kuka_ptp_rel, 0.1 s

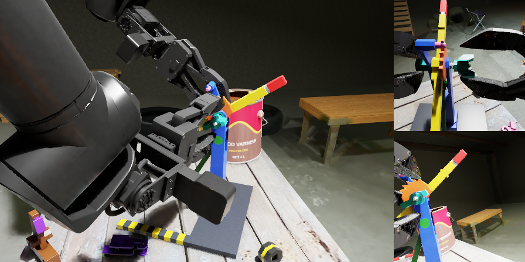R joints 57 -148 -12 -107 157 11 61, 549 -97 260, 68 73 -5, -19 10 -98, 59. L joints 56 154 52 -112 46 34 1, 579 -24 260, 64 -43 -64, -56 30 -77, 20. Camera 424 -588 467, 16 90 -41, 99 -17 0

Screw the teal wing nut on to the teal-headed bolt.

R: PTP_REL {A1 0.40, A2 -0.87, A3 0.27, A4 -0.58, A5 1.31, A6 -4.01, A7 2.05}
R: GRIP(60.3)
L: GRIP(0.0)
